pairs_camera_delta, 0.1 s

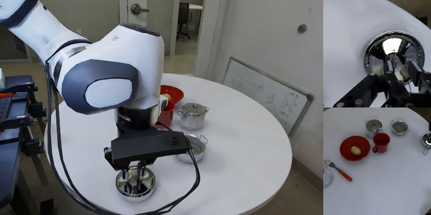R -70 164 504, -10 86 51, -95 7 -31, 29. Camera 450, 6 -86 -51

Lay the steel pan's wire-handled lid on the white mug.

position x=+6 y=+3 z=+4 rotation rx=+0.0 ry=+1.5 rz=-1.6 grip=-1
